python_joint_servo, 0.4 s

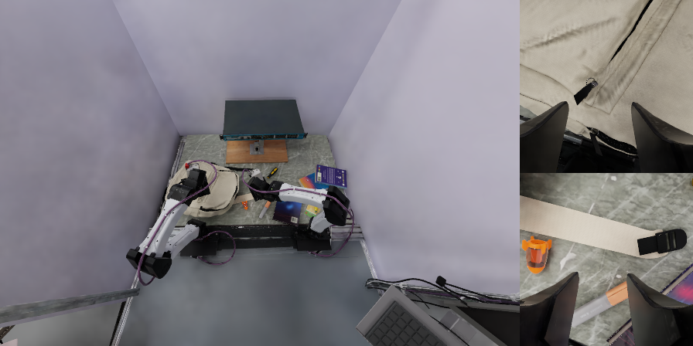R joints 63 89 61 -31 23 27, 205 -12 113, 56 25 -79, 48 -87 7, 46. L joints -19 47 51 -63 -25 -27, 186 302 182, 58 25 -77, 30 -95 -8, 60. Camera -180 12 975, 51 -3 -86, -2 -100 3
right.servo_j([1.100, 1.550, 1.059, -0.538, 0.403, 0.464])
right.gripper.move(0.046)
left.servo_j([-0.326, 0.822, 0.893, -1.096, -0.440, -0.479])
left.gripper.move(0.060)

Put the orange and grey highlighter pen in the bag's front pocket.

right.servo_j([1.147, 1.475, 1.117, -0.687, 0.577, 0.743])
right.gripper.move(0.045)
left.servo_j([-0.548, 0.836, 0.837, -1.027, -0.679, -0.293])
